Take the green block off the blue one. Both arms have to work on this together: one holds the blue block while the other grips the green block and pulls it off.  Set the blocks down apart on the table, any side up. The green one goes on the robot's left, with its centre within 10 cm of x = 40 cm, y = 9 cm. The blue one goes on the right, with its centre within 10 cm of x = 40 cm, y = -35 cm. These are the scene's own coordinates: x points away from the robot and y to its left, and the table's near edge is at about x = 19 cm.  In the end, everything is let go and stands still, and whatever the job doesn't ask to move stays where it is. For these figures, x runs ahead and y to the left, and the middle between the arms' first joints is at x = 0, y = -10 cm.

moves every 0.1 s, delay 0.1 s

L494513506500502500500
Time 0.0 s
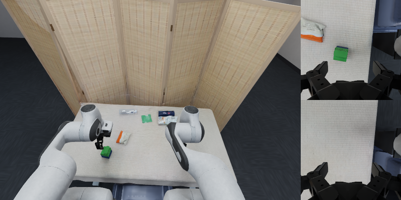C545 R554714362500600496497496400085e552627246 L428714363502600497499497400085e426627248

L488525511501504500500
L483537515501506501500
L479548516499507501500
L477553516499508501500
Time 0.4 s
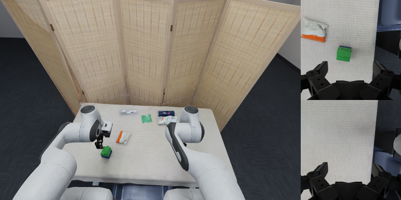C545 R554714362500600496497496400085e552627246 L425720367502600500496500400085e425625252

L477553516499508501500
L478554514499508502500
L479553513499508502500
L482551511499507502500
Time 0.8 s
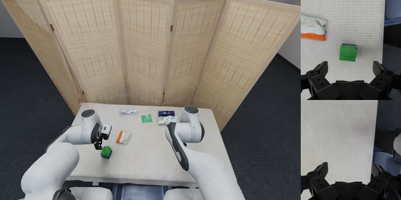C545 R554714362500600496497496400085e552627246 L421734372502600501489501401085e425622263

L485540507499506502500
L487536505499505502500
L488531504499505502500
L489528503499505501500
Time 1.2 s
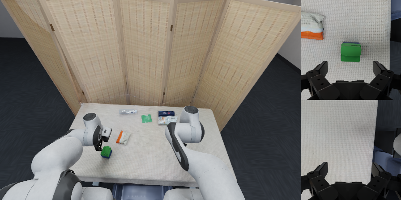C545 R554714362500600496497496400085e552627246 L418744374501600500485501401085e424620273

L490526501499505501500
L491524501499504501500
L492521500500503501500
L492519500500503501500
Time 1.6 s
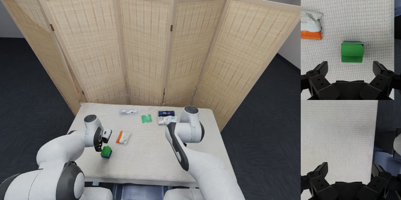C545 R554714362500600496497496400085e552627246 L417749375501600500482500402085e424619278

L493518499500503501500
L493518499500503501500
L493517499499503501500
L494514498499503501500
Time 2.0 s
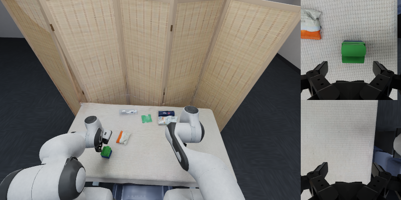C545 R554714362500600496497496400085e552627246 L417752376501600501481501402085e424619281

L494512498
L494509498
L494508498
L495507498
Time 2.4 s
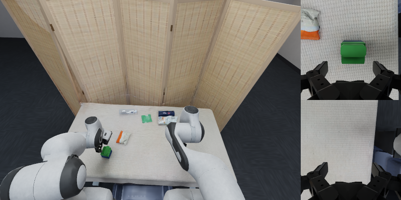C545 R554714362500600496497496400085e552627246 L416753376501600500480500402085e424619283

L495507498
L495507498
L497505498
L498503499
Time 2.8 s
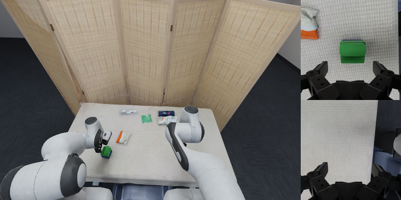C545 R554714362500600496497496400085e552627246 L415754375500600500479500402085e424619284

hold
hold
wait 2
L503509497500499500500
L507519494501498500500
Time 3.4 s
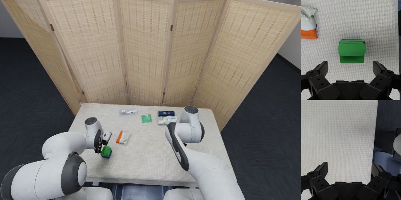C545 R554714362500600496497496400085e552627246 L415755375500600500479500402085e424619285

L507528494
L507532495
L506530498
L506526501
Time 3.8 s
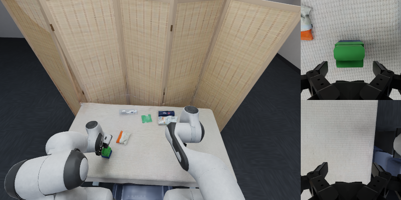C545 R554714362500600496497496400085e552627246 L415763373499600501479501402085e424620290

L506521502
L506517503
L507514503
L507512503
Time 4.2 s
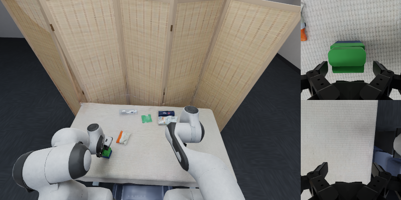C545 R554714362500600496497496400085e552627246 L415768373499600501479501402085e424620296

L507511503
L508511503
L508509503
L508507503
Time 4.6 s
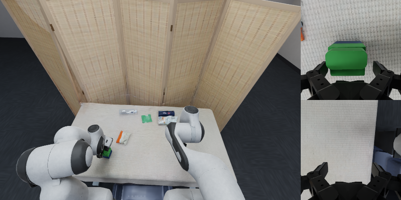C545 R554714362500600496497496400085e552627246 L415771373499600501479501402085e424621299

L508504504
L508502504
L508501504
L508501504
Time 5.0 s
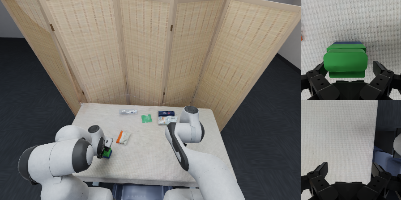C545 R554714362500600496497496400085e552627246 L415772373499600501480501402085e424621301

L506501504
L504501504
L501501503
L500501502
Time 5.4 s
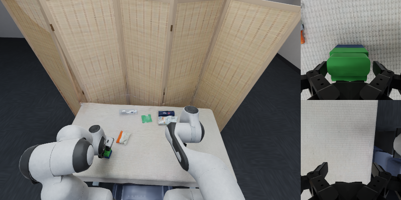C545 R554714362500600496497496400085e552627246 L417772374500600501481501402085e424621301

hold
hold
hold
hold
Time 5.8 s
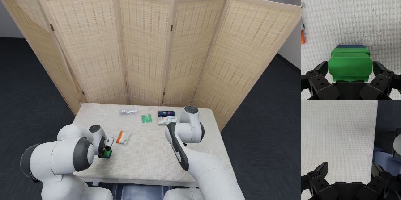C545 R554714362500600496497496400085e552627246 L417772374500600501481501402085e424622302

hold
L500499499500500500460
L500499499500500500460
L500499499500500500460
L500499499500500500460
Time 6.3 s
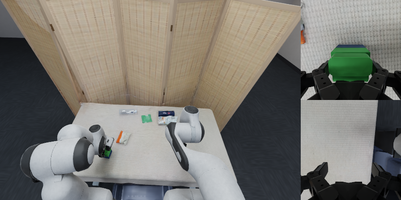C545 R554714362500600496497496400085e552627246 L417772374500600501481501402064e424622302

L500499499500500500460
L500499499499500500460
L500499499499500500460
L500499499499500500460
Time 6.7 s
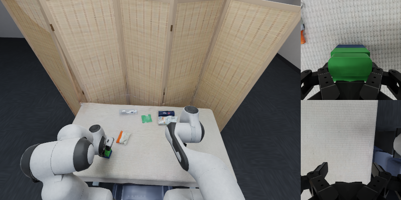C545 R554714362500600496497496400085e552627246 L417772374500600501481501402060e424622302

hold
hold
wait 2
R489503504500500504500 L500484499
R479506509501500508500 L500469500
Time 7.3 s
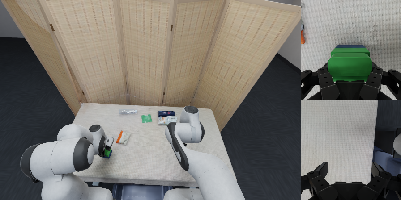C545 R554714362500600496496496400085e552627247 L417772374500600499480499402060e424621300

R469509513501500512500 L500455500
R472509513501499511500 L499457501502499500490
R468512515500499513500 L505455500502498495490
R464513517500499515500 L510455499501497491490
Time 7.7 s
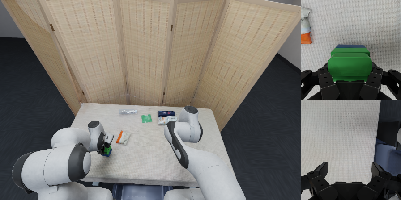C545 R546716365490599498496497400085e553626249 L418761375502600498480499402060e424620291

R465513518501498515500 L513459499501496489490
R463513519501498516500 L524464502501497486490
R461513520501498516500 L534471503500497484490
R462512519501499516500 L538477503500497485490
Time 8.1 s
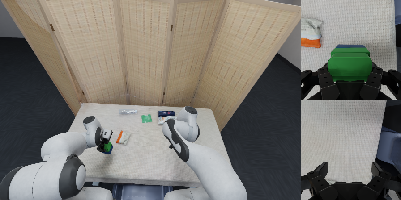C545 R535719369475597499496498400085e556624255 L424750375514599498484500401060e423619282

R463513519501499515500 L542485505500497485490
R464513519501499515500 L545490506499497484490
R465513519501499515500 L547493506499497483490
R473510516500498511500 L534496505499497487490
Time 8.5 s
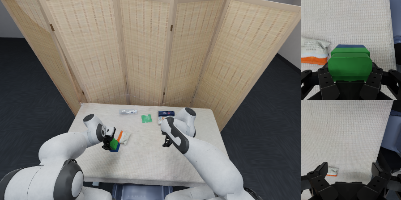C545 R524722373460592500497498400085e557622261 L438746376530595498487502401060e422619280

R473511515501498511500 L533497507499497488490
R471512516501499512500 L535498508499497487490
R467514517501499514500 L541499510498496485490
R474513514501499510500 L532501509498497488490
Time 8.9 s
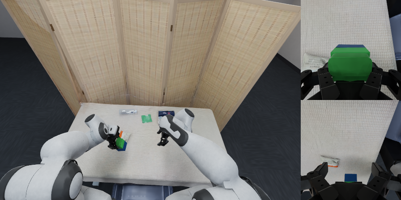C545 R516725376449586500497498400085e558620268 L451744377543590498491503400060e422619281

R474516514501499510500 L533502509498497488490
R472517514502499511500 L535502510498497487490
R470518514502499513500 L539501511498496486490
R475517512502499510500 L531502510498497489490
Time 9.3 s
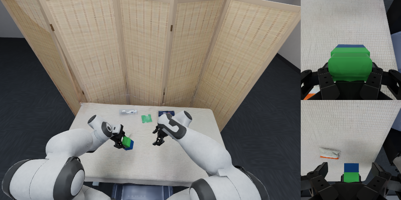C545 R507728379439580500498498400085e557620275 L463743378556583498494502400060e423619285

R480518511501500508500 L527503510498497491490
R483517509501500506500 L522503509499498492490
R484516508502500505500 L520503509499498492490
R486514507502500504500 L516504508499498493490
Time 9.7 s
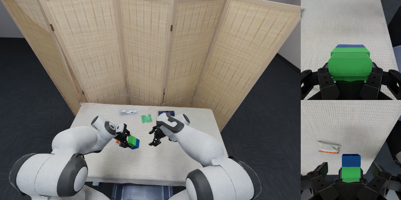C545 R502733380433575500498498400085e556619282 L472742379564577498495501400060e424619289

R489512506502499503500 L513504507499498494490
R491510506501499503500 L510505507499498496490
R492509506 L508505507499498497490
R493509506501500503500 L507505506499498497490
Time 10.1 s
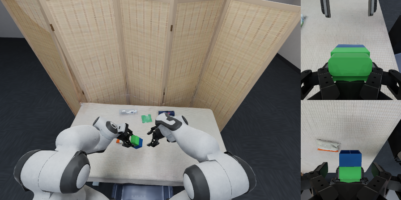C545 R499735380431573500498499400085e554619285 L477741380568573498497501400060e425620291

R492509505 L506505506499498497490
R492509505 L506505505499498497490
R494507505 L504506505
R495506505 L501506505
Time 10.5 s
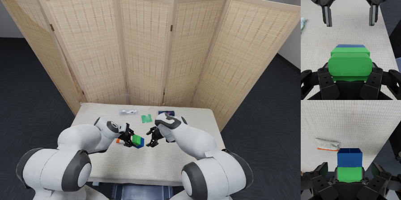C545 R497736380430571500498498400085e554619287 L479741381570571499498500400060e426620292

R497504505 L499506505
R498504504 L498506504
R498504504 L498506504
R498504504 L498506504
